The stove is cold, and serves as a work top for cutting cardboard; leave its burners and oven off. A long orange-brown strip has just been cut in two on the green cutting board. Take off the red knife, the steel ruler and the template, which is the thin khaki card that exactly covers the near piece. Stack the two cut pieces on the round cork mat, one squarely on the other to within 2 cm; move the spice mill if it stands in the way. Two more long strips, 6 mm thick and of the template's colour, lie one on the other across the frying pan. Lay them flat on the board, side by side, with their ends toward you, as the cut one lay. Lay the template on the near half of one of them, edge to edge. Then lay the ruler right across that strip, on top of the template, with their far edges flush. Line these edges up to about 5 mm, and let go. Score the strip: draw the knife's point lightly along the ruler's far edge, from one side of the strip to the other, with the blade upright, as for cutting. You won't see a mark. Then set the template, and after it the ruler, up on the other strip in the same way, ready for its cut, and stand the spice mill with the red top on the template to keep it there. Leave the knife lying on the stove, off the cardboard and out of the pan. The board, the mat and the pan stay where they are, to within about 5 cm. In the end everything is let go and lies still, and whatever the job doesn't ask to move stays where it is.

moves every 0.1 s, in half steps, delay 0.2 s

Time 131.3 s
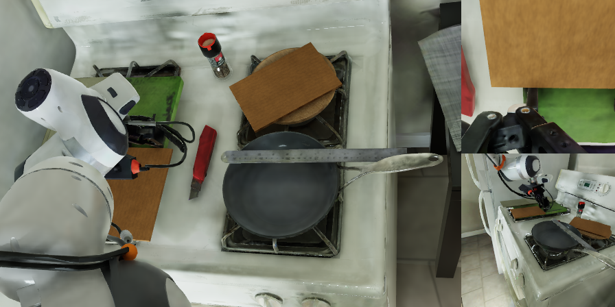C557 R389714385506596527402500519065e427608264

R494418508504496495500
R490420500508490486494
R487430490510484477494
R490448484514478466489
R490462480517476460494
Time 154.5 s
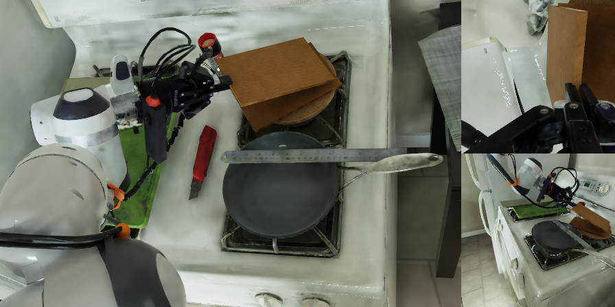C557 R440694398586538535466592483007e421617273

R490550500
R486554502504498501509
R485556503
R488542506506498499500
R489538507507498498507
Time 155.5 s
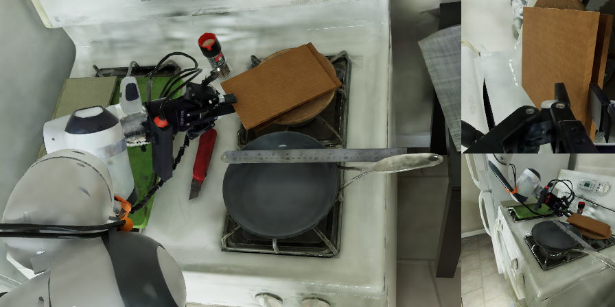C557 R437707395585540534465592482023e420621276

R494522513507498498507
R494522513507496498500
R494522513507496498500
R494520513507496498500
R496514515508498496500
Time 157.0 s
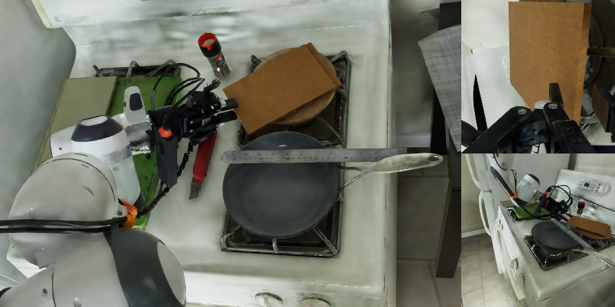C557 R437712397585538536466593485032e419624278

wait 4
R500500497
R497500498
R491500495
R486500492
R486500492
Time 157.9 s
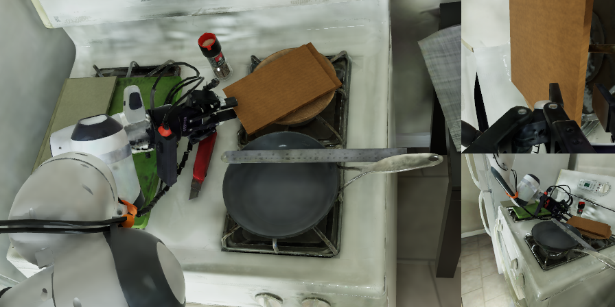C557 R436712397585537536466593485032e418624278

R486500489
R487500487
R490500487
R491500485
R494500485
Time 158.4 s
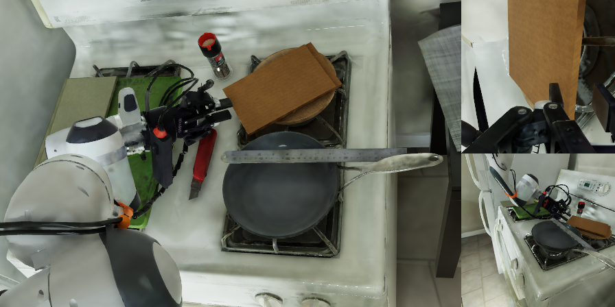C557 R433712397585537538466593484032e417624278

R497500485
R500500484
R501500486
R502500484
R500500487500504500469
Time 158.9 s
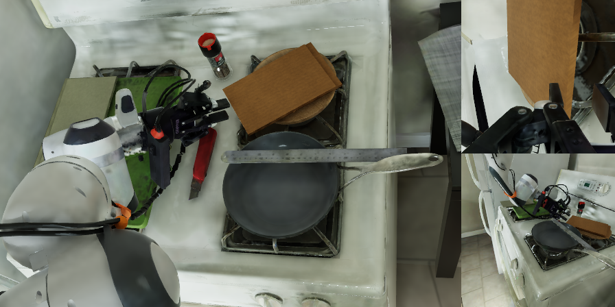C557 R432712397585537538466593484032e417624278

R499500492500502500469
R498500493499502502472
R499500494499500502481
R500500497500500500490
hold
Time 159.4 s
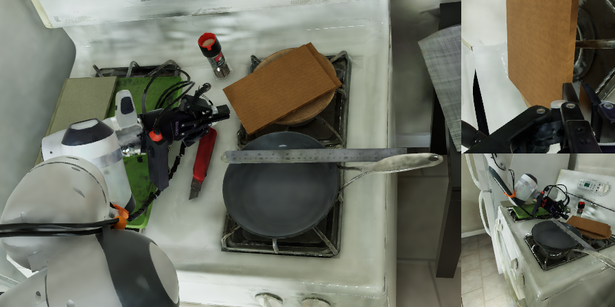C557 R432712395585538536466593485002e417624278

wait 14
R503498500
R504500498
R508502496
R511504496500498500500
R514504496
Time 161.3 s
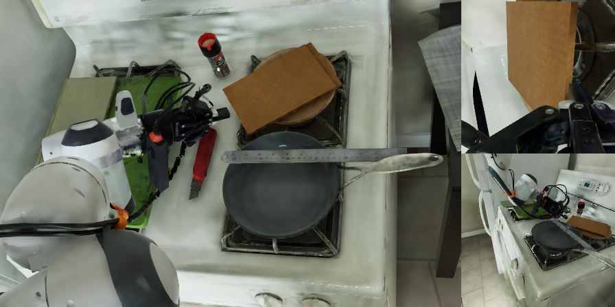C557 R433712394586537536466593485000e417623277

R514506498
R513504503
R512504507
R513504510
R513504513500496503500
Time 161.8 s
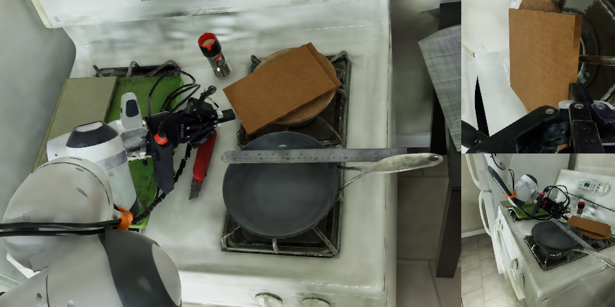C557 R436712393586536535467593485000e418623277

R512504514501494506500
R512504514499494504500
R510504513499496504500
R507504511
R503506510
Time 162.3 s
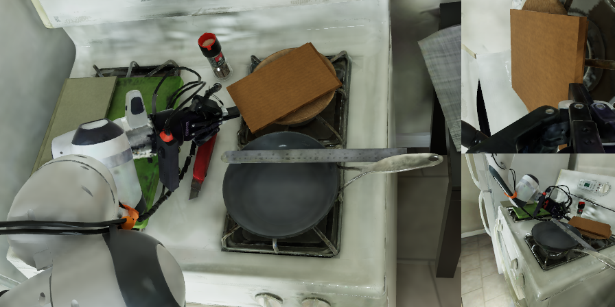C557 R438712394586537535467593485000e419622277

R500506510
R500506510
R500506510
R501504508
R501502506
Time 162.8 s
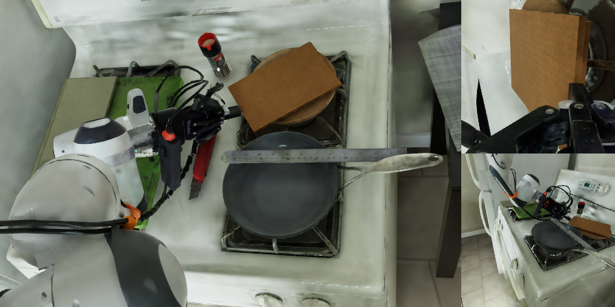C557 R439712395585537536466593485000e420622277

hold
hold
hold
hold
hold
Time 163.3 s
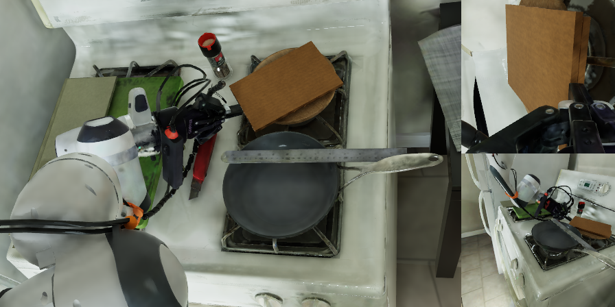C557 R439712396585538537465592485000e420622277

R494500498
R491500495
R488492493
R483484489
R484460488
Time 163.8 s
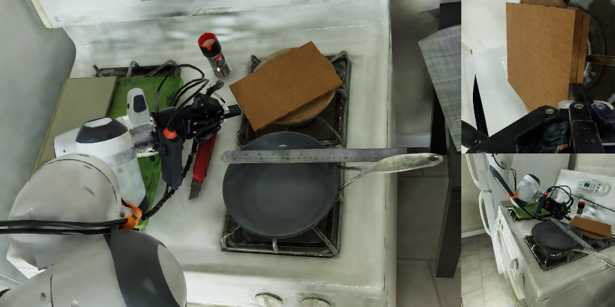C557 R438712396585538537466593484000e419621277

R487438487
R490410484
R493390479499504502500
R477396474492498507514
R461412469487492513511
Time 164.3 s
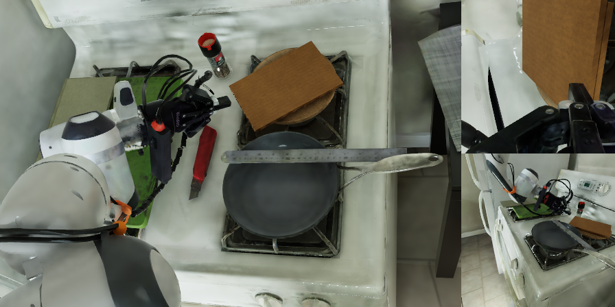C557 R434698397583538540466593484002e420616272

R436444465481484521525
R416474464479478527517
R435494469483482522515
R434502471481480524524
R427506473477476525517
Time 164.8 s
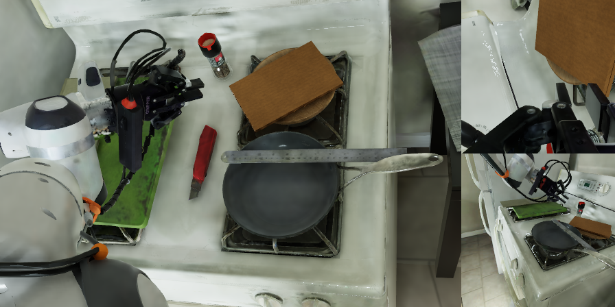C557 R422687393574550545459586471030e422609263

R441506479480482522515
R435500476480480525523
R425500476478476528517
R438502479481482524514
R432498477481480524519
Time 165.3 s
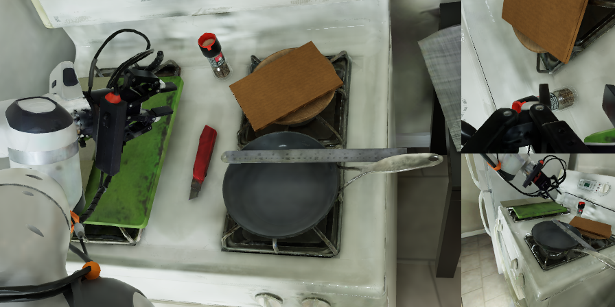C557 R410687390559564548453577456057e423605258

R423500475479476527513
R435504479480480522511
R433500478480478522507
R423500478477476525500
R436502480481480524505
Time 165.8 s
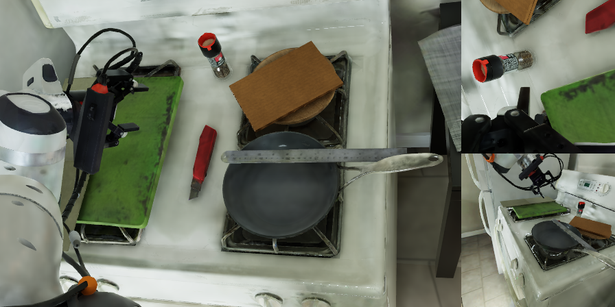C557 R396686387541578548451563439079e425603254

R429500480481480524500
R421502481479476527500
R431504484481480521500
R423508491481480521500
R416514497480480522500
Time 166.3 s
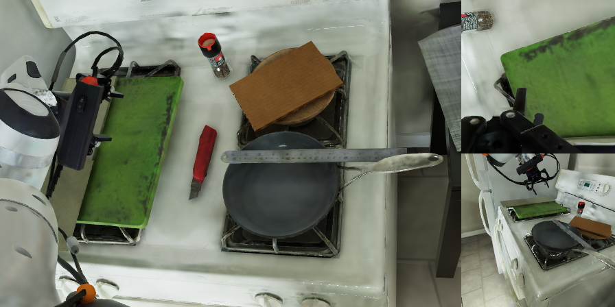C557 R384685383524587544453550427081e425602253

R413518500481480524500
R406528510480480525500
R402538514480480525500
R395544519480478525500
R417536518484484520500
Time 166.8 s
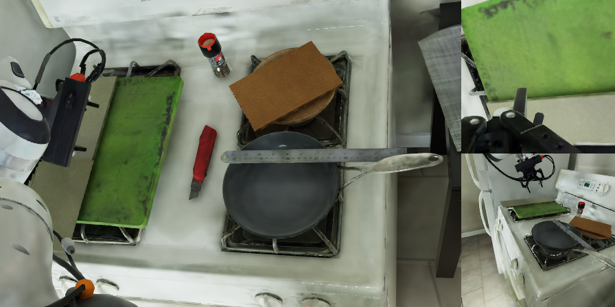C557 R370687381508592538459538417081e425603255

R415536520484484520500
R408536519481484524500
R397538518480482525500
R417532518481486521500
R414532519481484521500
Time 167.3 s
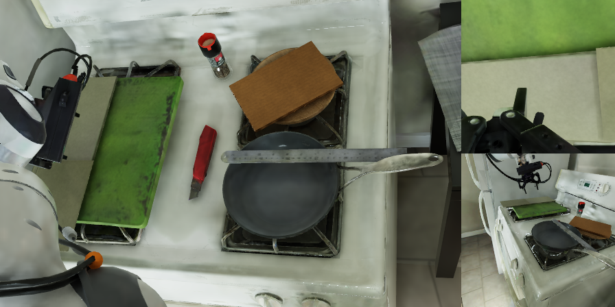C557 R354693382493595530467526409081e423609263

R411534516480484522500
R400536513476480524500
R419530510480486520500
R424528509478486518500
R430524508479488517500
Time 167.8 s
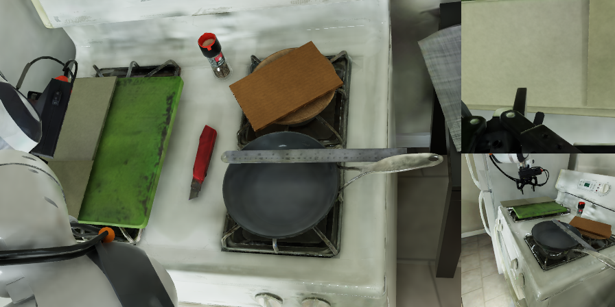C557 R341698383481596522474517405081e421615271

R431522507479488517500
R437520506482488516500
R443518504483490515500
R453514504484492513500
R460510502484494510500
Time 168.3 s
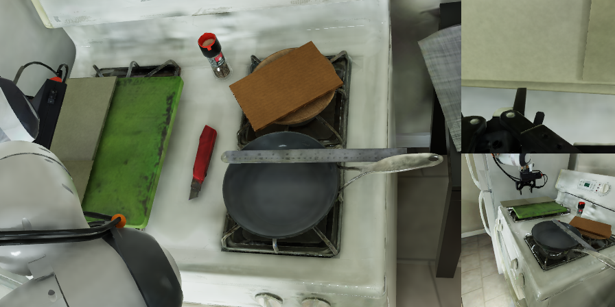C557 R331701384474595515481510402081e419623277

R464508500484496510500
R466508498485496509500
R466508498485496509500
R466508498487496510500
R471508498487496510500
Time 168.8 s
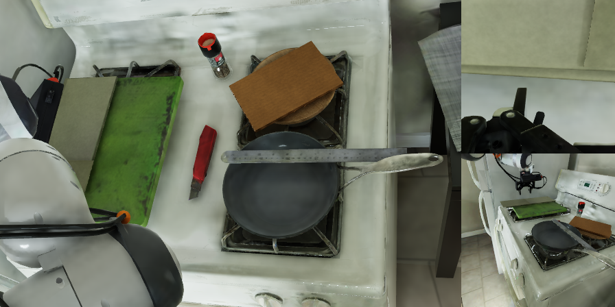C557 R326703385470595512484507402081e417627281

R478506498488498509500
R484504498488498506500
R488502496488498506500
R488502496488500506500
R488502496488500506500
